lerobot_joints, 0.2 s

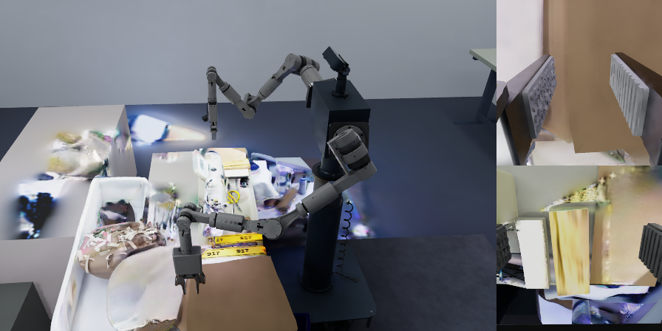R joints -60 80 118 -106 18 140 -3, 460 -411 213, 2 -1 -100, 2 -100 1, 81. L joints 31 76 -72 -41 -41 92 75, 587 476 82, 0 0 -100, -100 2 0, 38. Camera 495 1561 1365, -9 -82 -56, -99 11 0
{"right_j1.pos": -59.6, "right_j2.pos": 80.3, "right_j3.pos": 118.5, "right_j4.pos": -106.4, "right_j5.pos": 17.8, "right_j6.pos": 139.9, "right_j7.pos": -3.1, "right_grip.pos": 100, "left_j1.pos": 30.9, "left_j2.pos": 76.2, "left_j3.pos": -71.6, "left_j4.pos": -40.9, "left_j5.pos": -41.4, "left_j6.pos": 92.4, "left_j7.pos": 74.5, "left_grip.pos": 47}

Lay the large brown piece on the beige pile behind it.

{"right_j1.pos": -59.6, "right_j2.pos": 80.3, "right_j3.pos": 118.5, "right_j4.pos": -106.4, "right_j5.pos": 17.8, "right_j6.pos": 139.9, "right_j7.pos": -3.1, "right_grip.pos": 100, "left_j1.pos": 30.4, "left_j2.pos": 76.8, "left_j3.pos": -71.0, "left_j4.pos": -37.9, "left_j5.pos": -41.5, "left_j6.pos": 90.3, "left_j7.pos": 77.6, "left_grip.pos": 50}
